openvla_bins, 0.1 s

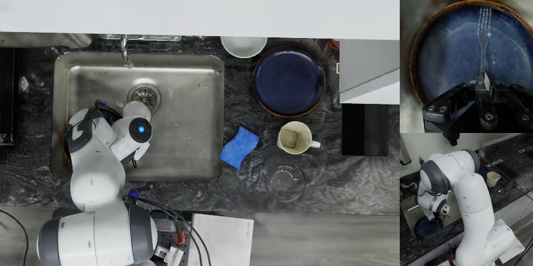R -313 16 1476, -46 7 88, -8 -100 4, 10. Camera 1509, 0 -4 -100

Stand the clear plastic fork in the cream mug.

130 128 118 130 128 127 1
